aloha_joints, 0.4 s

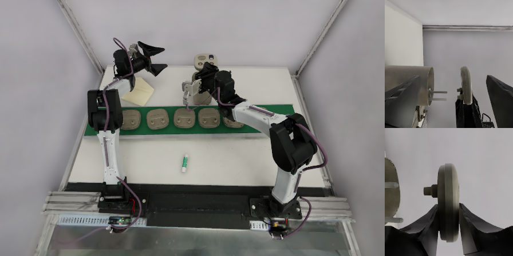R joints 35 109 77 28 2 -87, 509 -6 257, 84 53 -10, 10 2 99, 24. L joints 4 138 103 37 50 -94, 616 197 211, 69 -73 -2, 3 0 100, 88. Camera -124 11 844, 50 3 -87, 5 -100 -1
[0.077, 2.401, 1.801, 0.654, 0.872, -1.647, 1.00, 0.606, 1.909, 1.339, 0.481, 0.032, -1.526, 0.27]

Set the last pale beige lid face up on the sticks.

[0.077, 2.401, 1.801, 0.654, 0.872, -1.647, 1.00, 0.621, 1.944, 1.282, 0.583, 0.052, -1.524, 0.13]
